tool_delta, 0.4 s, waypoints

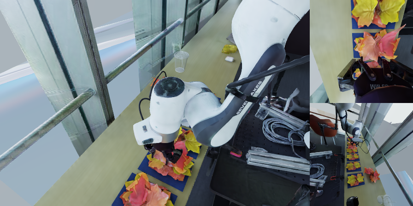R 20 599 351, -3 100 4, 88 5 -47, 55. Camera 682, 0 68 73, 100 0 0

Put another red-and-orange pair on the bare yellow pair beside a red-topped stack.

R489494525500501499483
